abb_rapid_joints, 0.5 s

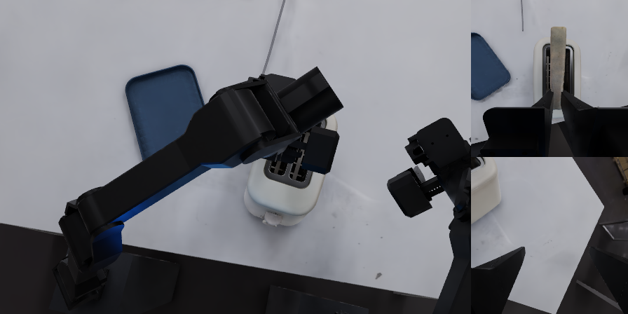R joints -14 77 84 -62 0 -57, 323 -326 288, 56 -13 -82, 55 -69 48, 85. L joints -49 114 131 -87 -7 -43, 296 -61 285, 32 -18 -93, -11 -98 16, 8. Camera 78 -39 917, 27 6 -96, 21 -98 0
T_ROB_R: MoveAbsJ [-13.5,77.0,83.8,-62.3,-0.2,-56.9], vmax, fine, tool0;
T_ROB_R: g_MoveTo 84.7;
T_ROB_L: MoveAbsJ [-48.9,114.2,131.3,-86.5,-6.9,-43.1], vmax, fine, tool0;
T_ROB_L: g_MoveTo 8.4;

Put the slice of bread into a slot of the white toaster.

T_ROB_R: g_MoveTo 85.7;
T_ROB_L: MoveAbsJ [-49.4,115.5,129.8,-85.6,-7.7,-43.4], vmax, fine, tool0;
T_ROB_L: g_MoveTo 7.4;
